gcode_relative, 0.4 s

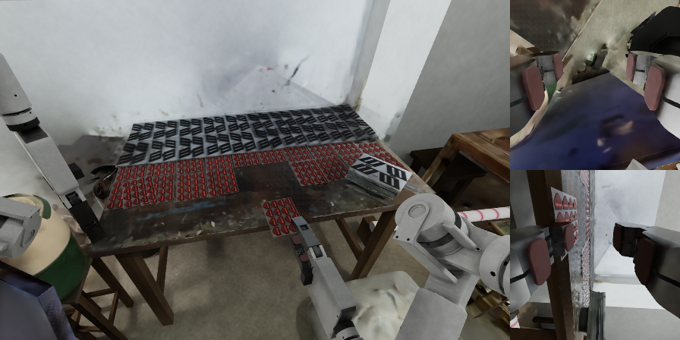R 531 -116 66, 96 26 -6, 6 -2 100, 68. L 444 442 186, -6 -2 -100, -66 -75 5, 102. Base. Camera 61 0 698, 77 2 -64, 2 -100 0

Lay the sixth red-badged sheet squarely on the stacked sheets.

T1 G91 G1 X-2.8 Y1.5 Z-54.8 A0.3 B-0.9 C-0.2 S50.1
